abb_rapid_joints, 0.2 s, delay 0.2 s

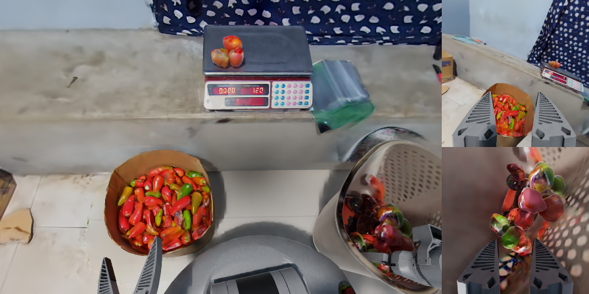R joints -145 -76 55 -120 135 -29 -42, 195 -388 308, 8 10 -99, -52 -85 -13, 93. L joints 125 -18 -9 -163 -17 24 -13, 336 261 542, 93 0 -36, 12 -94 31, 119. Base. Camera 264 78 1117, 45 -9 -89, -19 -98 0
T_ROB_R: MoveAbsJ [-144.9,-75.6,54.6,-120.1,134.9,-28.7,-41.7], vmax, fine, tool0;
T_ROB_R: g_MoveTo 92.8;
T_ROB_L: MoveAbsJ [124.7,-17.9,-9.2,-163.5,-17.0,23.8,-13.5], vmax, fine, tool0;
T_ROB_L: g_MoveTo 119.2;
Set_base [0.0,0.0,0.0];

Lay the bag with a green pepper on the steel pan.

T_ROB_R: MoveAbsJ [-144.9,-77.0,53.1,-119.3,133.8,-27.0,-40.4], vmax, fine, tool0;
T_ROB_R: g_MoveTo 78.9;
T_ROB_L: g_MoveTo 119.0;
Set_base [-0.2,-0.1,0.0];
